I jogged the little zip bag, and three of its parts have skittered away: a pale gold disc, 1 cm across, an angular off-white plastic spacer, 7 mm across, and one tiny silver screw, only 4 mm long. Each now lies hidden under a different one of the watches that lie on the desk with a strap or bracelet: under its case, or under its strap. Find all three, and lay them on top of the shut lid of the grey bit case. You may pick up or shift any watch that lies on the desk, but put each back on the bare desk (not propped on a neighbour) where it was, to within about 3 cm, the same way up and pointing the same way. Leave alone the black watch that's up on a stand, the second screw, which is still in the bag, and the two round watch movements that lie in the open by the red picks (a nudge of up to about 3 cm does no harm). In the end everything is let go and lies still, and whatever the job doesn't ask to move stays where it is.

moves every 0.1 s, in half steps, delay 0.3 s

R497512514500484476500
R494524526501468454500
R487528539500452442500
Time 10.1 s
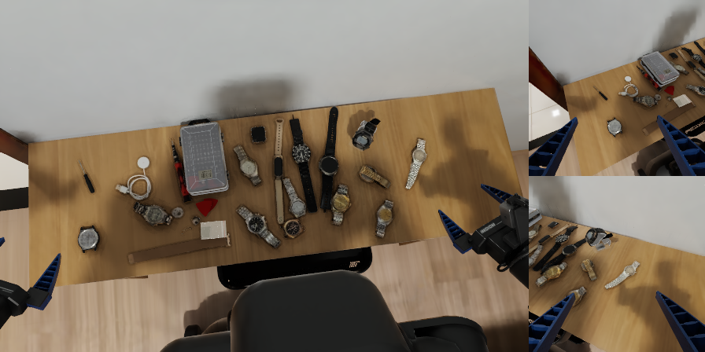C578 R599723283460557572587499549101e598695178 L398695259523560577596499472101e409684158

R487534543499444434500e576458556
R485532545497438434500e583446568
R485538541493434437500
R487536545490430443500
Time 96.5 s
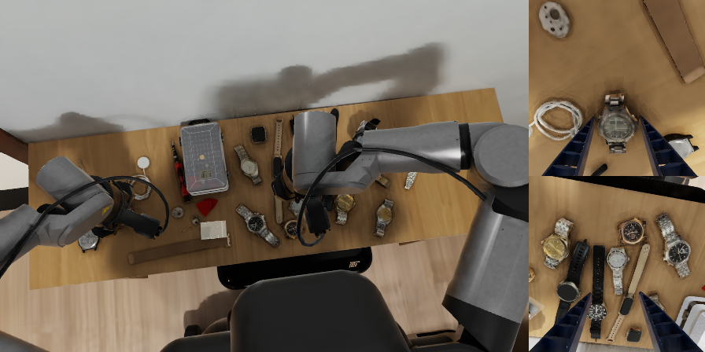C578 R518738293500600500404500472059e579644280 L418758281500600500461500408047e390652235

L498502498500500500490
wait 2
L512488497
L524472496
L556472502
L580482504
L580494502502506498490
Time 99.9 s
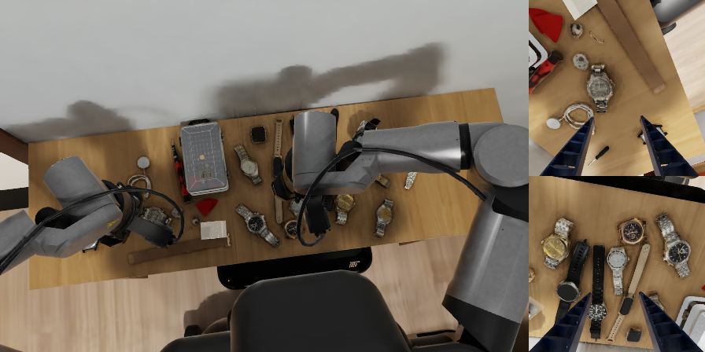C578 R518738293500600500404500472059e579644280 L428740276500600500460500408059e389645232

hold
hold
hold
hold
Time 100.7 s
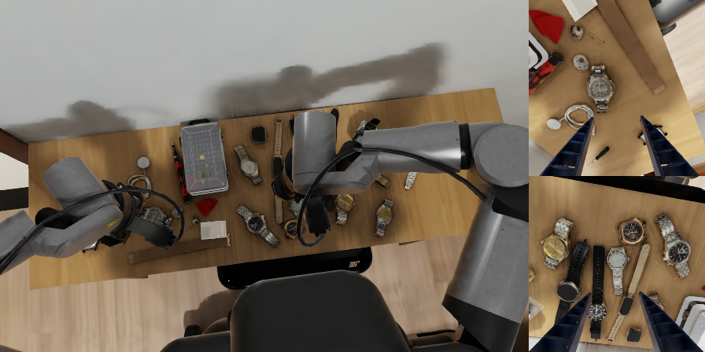C578 R518738293500600500404500472059e579644280 L428740276500600500460500408059e389645232

hold
hold
hold
hold
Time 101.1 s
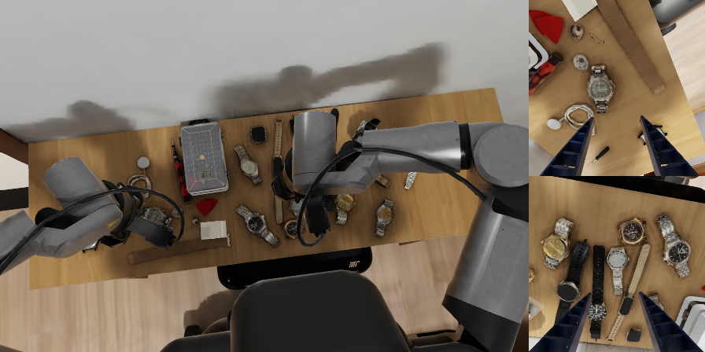C578 R518738293500600500404500472059e579644280 L428740276500600500460500408059e389645232

done
